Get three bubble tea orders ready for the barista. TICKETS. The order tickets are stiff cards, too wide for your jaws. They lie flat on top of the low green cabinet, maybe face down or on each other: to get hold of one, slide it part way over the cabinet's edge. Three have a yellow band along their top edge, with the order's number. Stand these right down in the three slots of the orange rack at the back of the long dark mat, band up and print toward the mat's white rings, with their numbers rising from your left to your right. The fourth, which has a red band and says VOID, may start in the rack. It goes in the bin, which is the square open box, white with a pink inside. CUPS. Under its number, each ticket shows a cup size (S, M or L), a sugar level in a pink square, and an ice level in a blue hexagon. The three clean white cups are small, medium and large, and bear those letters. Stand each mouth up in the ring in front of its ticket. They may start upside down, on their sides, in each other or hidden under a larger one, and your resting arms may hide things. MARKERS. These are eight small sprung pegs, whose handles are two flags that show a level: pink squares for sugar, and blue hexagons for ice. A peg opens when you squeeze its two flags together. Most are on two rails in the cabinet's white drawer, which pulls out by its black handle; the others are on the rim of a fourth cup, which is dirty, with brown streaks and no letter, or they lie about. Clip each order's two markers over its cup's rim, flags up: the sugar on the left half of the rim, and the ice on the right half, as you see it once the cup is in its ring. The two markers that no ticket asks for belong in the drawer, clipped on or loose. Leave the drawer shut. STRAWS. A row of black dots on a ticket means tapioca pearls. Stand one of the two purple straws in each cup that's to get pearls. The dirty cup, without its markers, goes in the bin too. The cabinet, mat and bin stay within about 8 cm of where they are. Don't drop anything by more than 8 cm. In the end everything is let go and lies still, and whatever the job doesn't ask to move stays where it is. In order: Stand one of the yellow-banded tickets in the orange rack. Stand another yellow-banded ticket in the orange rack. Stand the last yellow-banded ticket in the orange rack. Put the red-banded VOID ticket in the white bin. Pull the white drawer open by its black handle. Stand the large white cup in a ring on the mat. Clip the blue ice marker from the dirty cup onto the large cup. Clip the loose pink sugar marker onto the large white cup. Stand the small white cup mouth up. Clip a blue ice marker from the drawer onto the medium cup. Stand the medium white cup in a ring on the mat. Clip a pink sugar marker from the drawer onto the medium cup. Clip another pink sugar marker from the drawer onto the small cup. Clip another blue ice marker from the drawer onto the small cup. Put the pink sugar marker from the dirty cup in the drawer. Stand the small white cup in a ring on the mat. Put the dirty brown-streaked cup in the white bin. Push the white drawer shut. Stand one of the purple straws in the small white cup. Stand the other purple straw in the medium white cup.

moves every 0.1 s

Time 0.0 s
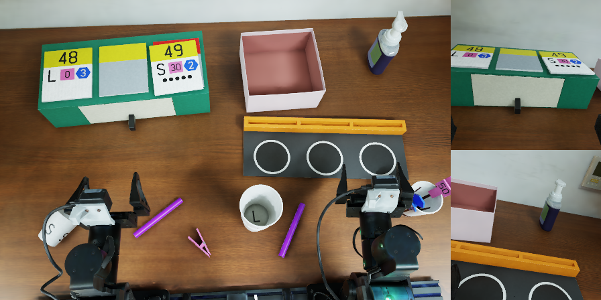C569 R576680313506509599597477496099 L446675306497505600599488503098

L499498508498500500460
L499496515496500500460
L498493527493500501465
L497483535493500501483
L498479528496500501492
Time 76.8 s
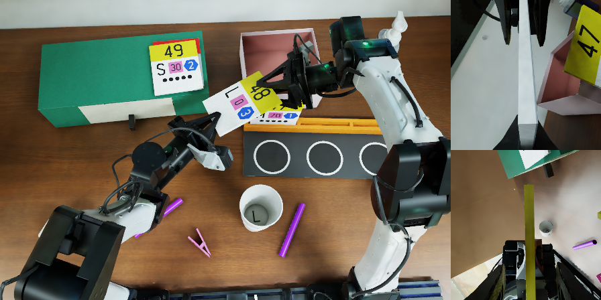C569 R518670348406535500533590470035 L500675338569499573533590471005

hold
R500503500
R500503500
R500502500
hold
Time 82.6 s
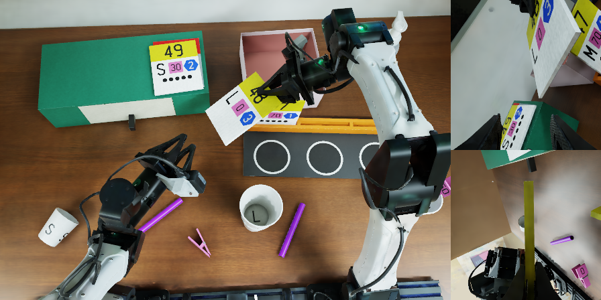C569 R518671347413548492549586484005 L483674322557504582546581463034

R505509501523485485495 L461492494487478485500
R504506500523485486495 L460493493487477485500
R503500496524485488495 L460493493487477485500
R502495492524486490495 L461492493487477485500
R504488486524486491495 L461490494488477485500
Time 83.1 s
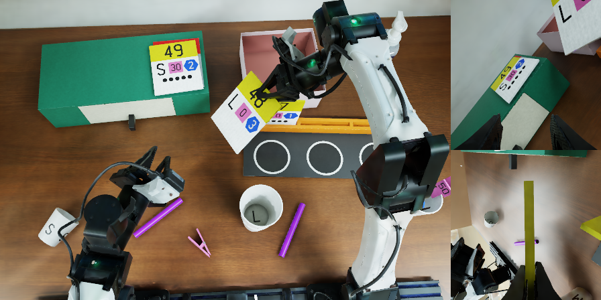C569 R518673346422562491560578515005 L469676316536518592567563461034

R506479479525486492495 L461482495490477484500
R512477474526485492495 L461474495492477484500
R517481473526484491495 L461473494492478485500
R523492476524483491495 L462473493493478485500
R527502478523482490495 L464476492492479486500
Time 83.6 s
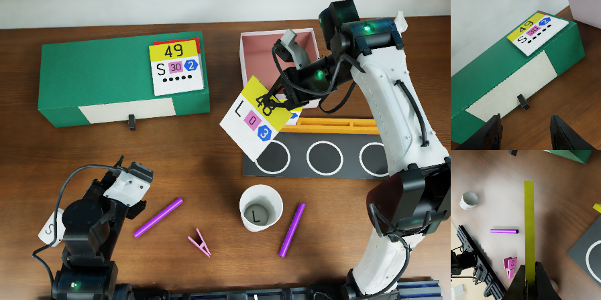C569 R521667338429570495560565547005 L454674311514532594586544473034

R530510479521481490495 L465477491492479486500
R535512482521481491495 L465477491492479487500
R538513486522480492495 L465477491492480487500
R538513487523479492495 L465479491492480487500
R537514491523478492495 L467481491491481487500
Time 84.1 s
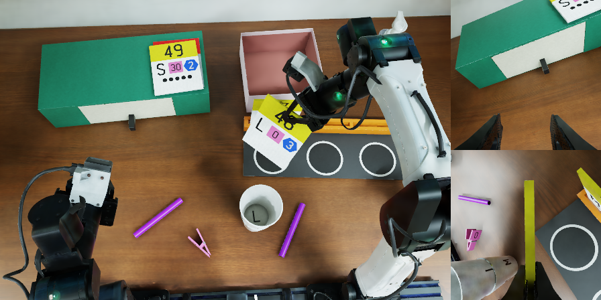C569 R533673334436577495551547572005 L439670306493548587596526494034

R537514493523478492495 L470483491490483487500
R537514498522478492495 L470482491491484487500
R538514500522478492495 L471483492491484488500
R538512505522478491495 L471483492491485488500
R538512508521478490495 L471484492491485488500
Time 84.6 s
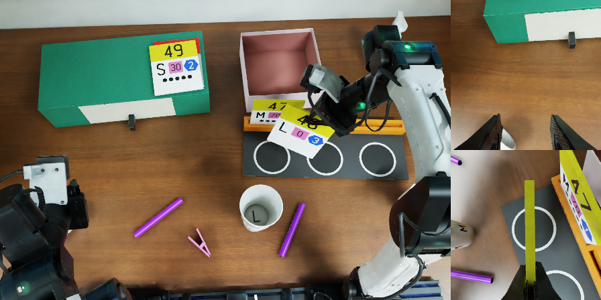C569 R546679336442582500533523592005 L426668299482566573598509516034

R538510514520479489495 L469484492491485488500
R537510519518480489495 L471485493491486489500
R528508517514485491495 L480486498495490493500
R525507517512487491495 L489488503499496497500
R522504516510490492495 L496491504
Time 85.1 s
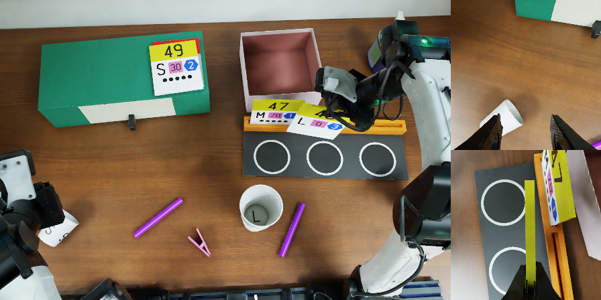C569 R556681342450586504514503599005 L417667296480577561595500531034

R522503517509491492495 L497490503
R521504515508493493495 L498490503
R517504509505495494495 L498490504
R514505507503497495495 L498493503
R513506507502498496495 L499497502
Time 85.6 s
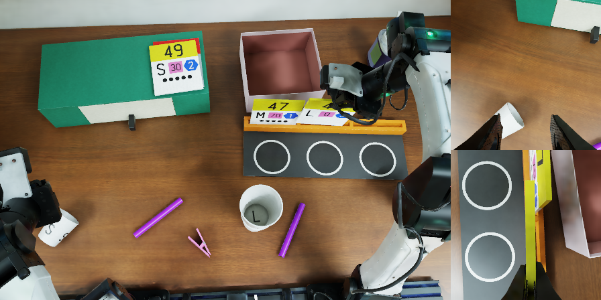C569 R560682347454588507506495600005 L417665297480576562595500531034

R513508506501498496495
R513508506501498496495
R512507506501499496495
R512507506501499496495
R511505504501500497495
